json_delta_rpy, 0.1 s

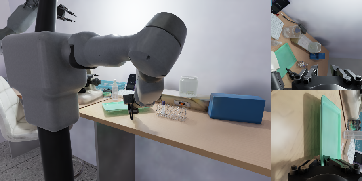R 334 -195 18, 60 62 -50, 34 37 86, 9. L 369 231 541, 32 -86 -41, 8 -40 91, 32. Camera -453 -680 336, 85 48 -22, 49 -87 0

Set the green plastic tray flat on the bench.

{"right": {"position": {"x": 0.2, "y": 0.0, "z": 0.5}, "grip": 0.00}}
